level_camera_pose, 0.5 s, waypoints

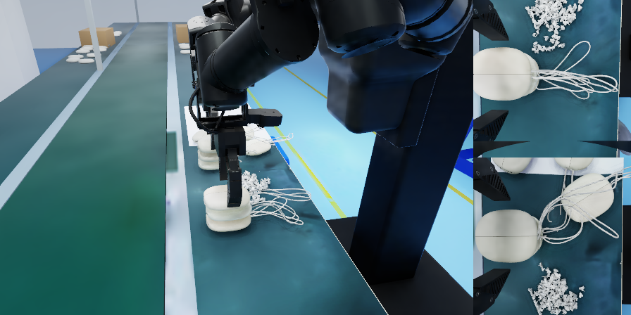R -66 427 872, 1 100 -2, 18 -2 -98, 108. L -14 425 600, 0 100 -3, 18 -3 -98, 108. Camera 492, 0 47 88, 100 -1 0
R483607468501600498518498402108 L496606400500600497518497402108

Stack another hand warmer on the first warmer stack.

R486598482500600498507498400108 L498593394500600497517497402108
